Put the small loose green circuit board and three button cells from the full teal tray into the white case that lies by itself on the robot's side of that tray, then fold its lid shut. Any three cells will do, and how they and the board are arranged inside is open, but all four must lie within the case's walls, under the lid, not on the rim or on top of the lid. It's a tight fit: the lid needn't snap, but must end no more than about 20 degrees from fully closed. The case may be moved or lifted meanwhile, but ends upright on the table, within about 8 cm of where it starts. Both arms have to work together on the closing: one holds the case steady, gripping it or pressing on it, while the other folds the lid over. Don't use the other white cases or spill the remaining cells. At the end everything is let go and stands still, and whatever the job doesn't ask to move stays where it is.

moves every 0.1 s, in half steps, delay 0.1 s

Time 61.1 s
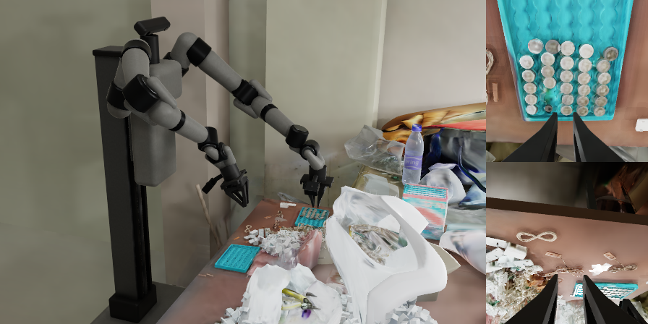C519 R498686669540591490526500597021e428584625 L557696688500600500405500532013e498612746

L498508501
L500508500
L500510500
L498510501
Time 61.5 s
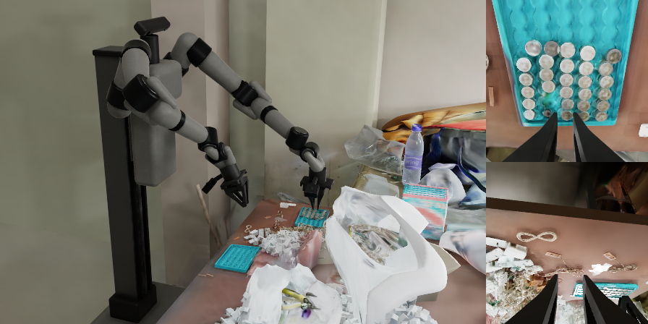C519 R498686669540591490526500597021e428584625 L557698688500600500405500532013e498613745

L500508500
L500506500
hold
hold
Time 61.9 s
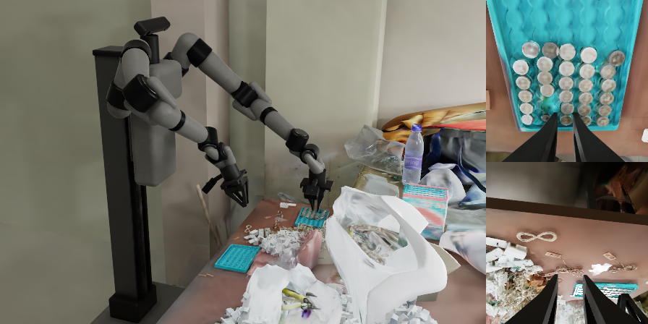C519 R498686669540591490526500597021e428584625 L557699688500600500405500532013e498613745

L500500500502502499495
L500500500502500499495
L499500498501500502495
L500500500501500502495
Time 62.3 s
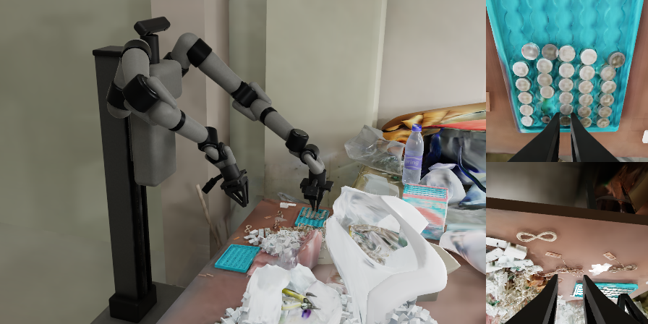C519 R498686669540591490526500597021e428584625 L557699687500600500405500532009e498613744

L499500503500500500495
L499500503500500500495
L499498498500500500506
hold
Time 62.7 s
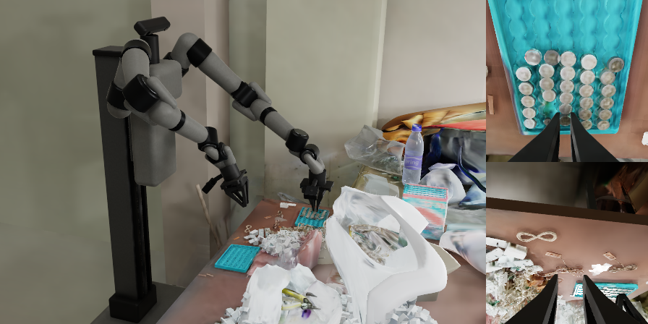C519 R498686669540591490526500597021e428584625 L557699686500600500405500533009e498613744

hold
L500502504
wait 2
L500488500
L500476500
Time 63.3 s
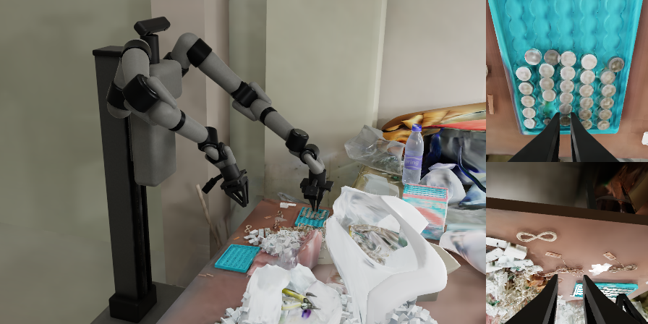C519 R498686669540591490526500597021e428584625 L556699687499600500405499532009e498613745

L497472499500510500500
L500470500499520498500
L490476508500530500500
L481478513500536500500
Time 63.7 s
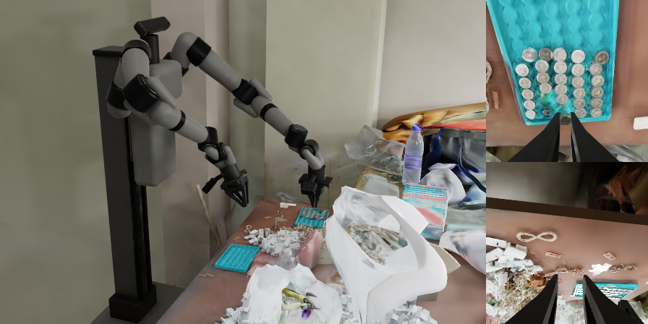C519 R498686669540591490526500597021e428584625 L555694687500600500410499544009e499610749

L478478517498538501500
L477480519500536500500
L477486524500536500500
L471488519500538500500
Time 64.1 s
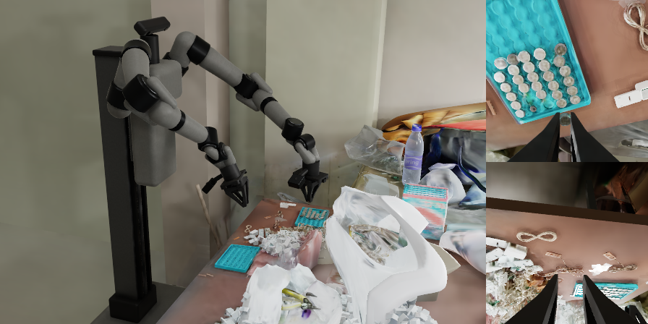C519 R498686669540591490526500597021e428584625 L549691690500600500425500566009e500607758

L471490519500536500500
L472490517500536500500
L472492517500538500500
L474494516499538498500
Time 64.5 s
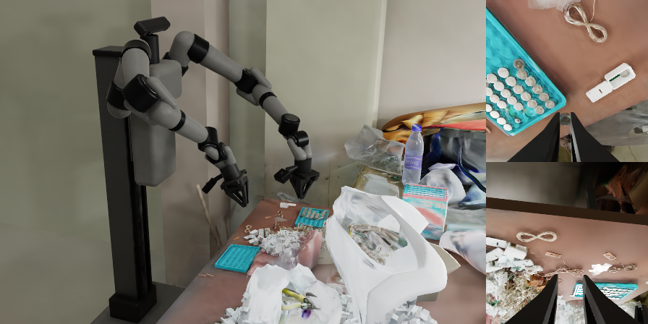C519 R498686669540591490526500597021e428584625 L543689693498600501445498584009e500604765

L474494516497538497500
L474496516497538499500
L474496516499538498500
L474498516499538498500
